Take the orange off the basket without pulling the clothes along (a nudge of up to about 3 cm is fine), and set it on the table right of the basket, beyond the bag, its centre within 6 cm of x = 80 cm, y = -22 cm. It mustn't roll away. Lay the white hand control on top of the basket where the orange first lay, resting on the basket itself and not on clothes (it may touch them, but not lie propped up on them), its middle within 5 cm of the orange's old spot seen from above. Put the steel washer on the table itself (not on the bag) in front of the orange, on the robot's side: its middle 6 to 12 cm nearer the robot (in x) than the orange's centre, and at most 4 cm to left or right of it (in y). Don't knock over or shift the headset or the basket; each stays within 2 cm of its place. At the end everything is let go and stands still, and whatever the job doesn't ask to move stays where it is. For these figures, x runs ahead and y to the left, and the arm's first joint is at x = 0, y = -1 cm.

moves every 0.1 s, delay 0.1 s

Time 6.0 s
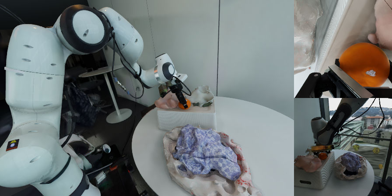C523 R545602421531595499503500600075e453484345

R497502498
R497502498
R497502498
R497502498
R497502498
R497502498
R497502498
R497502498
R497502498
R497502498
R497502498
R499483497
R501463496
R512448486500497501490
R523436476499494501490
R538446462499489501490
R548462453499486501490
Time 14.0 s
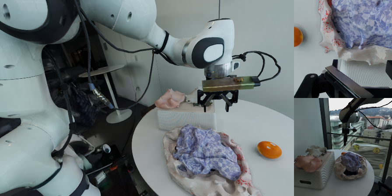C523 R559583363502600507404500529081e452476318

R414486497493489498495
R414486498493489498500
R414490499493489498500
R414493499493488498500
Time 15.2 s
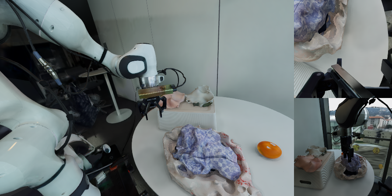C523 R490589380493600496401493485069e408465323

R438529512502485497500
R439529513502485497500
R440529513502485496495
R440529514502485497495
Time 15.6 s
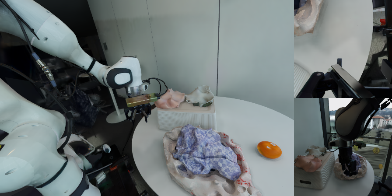C523 R469598387491600496406490468069e403465323

R440529513502485497495
R441530512502485498500
R441532509501486498500
R440535507500487499500
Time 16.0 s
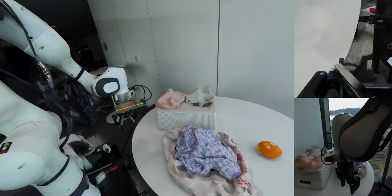C523 R449606392491599494412489453063e400466323

R438536505499489500500
R437537505498491500500
R435535504498493500500
R435533503499495499500
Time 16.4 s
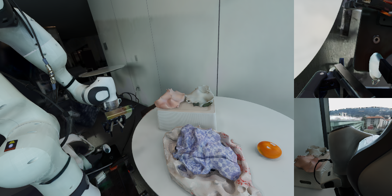C523 R428616395490599490421486441063e403466326

R444527501499497499500
R452523499
R472515499
R488510500502501497500
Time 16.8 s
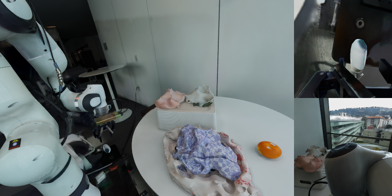C523 R410622395489598486425483437063e408466331

R499506500502502497500
R503505501503502497500
R504504501503502497500
R505503500503502496500
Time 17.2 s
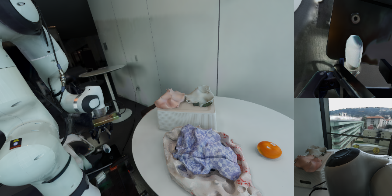C523 R407624395488598487425482437063e409467333

R504503498502502497500
R503502498
R502501499
hold
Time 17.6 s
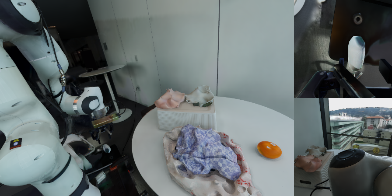C523 R408625395490599489423485438063e410467333

hold
hold
hold
R497508502500501500500
R493517505500503500500
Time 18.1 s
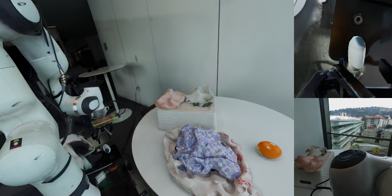C523 R408625395491599489423486438063e410467333

R490527503499503501500
R488535501499504503500
R487537499498503505500
R488536499498503505500
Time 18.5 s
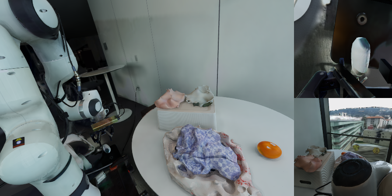C523 R408631396495599490422490438063e419469340

R491530502498502504500
R494524504499502503500
R497515506
R500508506
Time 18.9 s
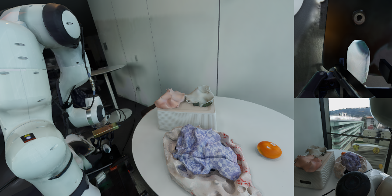C523 R405639394491599489421486440063e426474349

R501504506
R502501506
R503501506
R503501505
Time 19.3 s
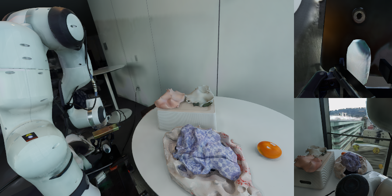C523 R404640394490599489421486440063e427476352

R502501504500500500460
R501501502499500500460
R500501501499500500460
R500501500499500500460
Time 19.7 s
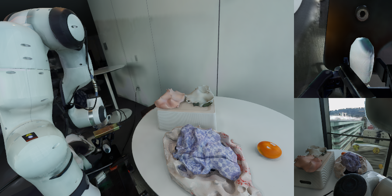C523 R405640396490599490421486440045e428476352

R501500499499500499460
R501500498499500499460
R501500498499500499461
R501500498
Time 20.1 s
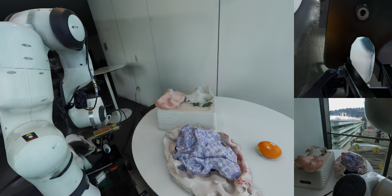C523 R405640396490599490421486440040e428476352

R501500498
R501500498
R501500498
R501500498
R501500498
R501500498
R501500498
R501500498
R501500498
R501500498
R501500498
R507482498
R514465498
R533451496500499499490
R554443493502498496490
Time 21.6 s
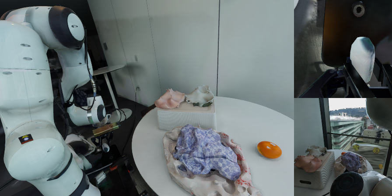C523 R404637397487599489420483442040e427474348

R574447485503497493490
R583453477503497491490e408480440
R585457476503497490490
R583459478503497491490
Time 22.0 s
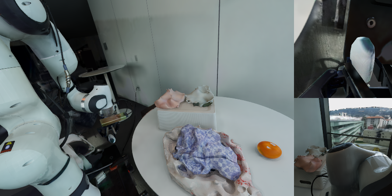C523 R421623398487599492420485442040e413467333

R579459481503497493490
R575459483503497496490
R570456488502496498490
R567453493501495499490
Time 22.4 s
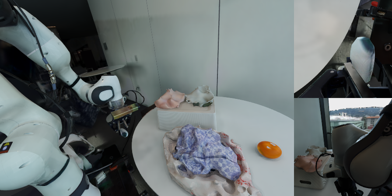C523 R444612394493600495420492441040e402466326

R566450497500494499490
R565449498500494499490
R564450498499494499490
R563450498499493500490
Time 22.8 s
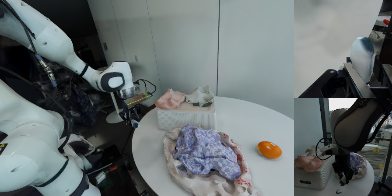C523 R464599394495600496422493438040e401465323

R563452499499493500490
R563454501499493501490
R566464506499493502490
R570474510499492503490
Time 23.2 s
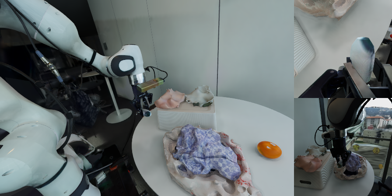C523 R483585393498600495424495435040e406465324

R573487515499492504490
R575496518500492504490
R576501521500493505490
R576502522501493505490
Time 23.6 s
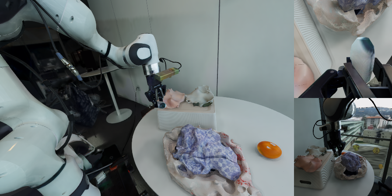C523 R505579395500600493427495432040e421466326

R576503525501493505490
R576503526501493504490
R573507532501492504490
R571512537501492504490
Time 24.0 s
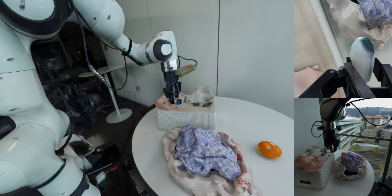C523 R527580399500600492430494429040e443473329

R563524541501493504490e565552531
R557534543501493503490e559557535
R541542536500494503490
R528546528500495503490
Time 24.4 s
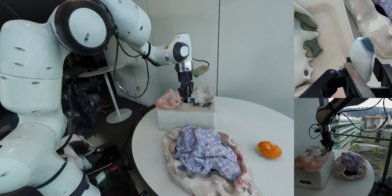C523 R546588408500600492433494426040e460485335

R517536519500496503490
R511524513501497502490
R508508510502497501490
R505497507502497500490
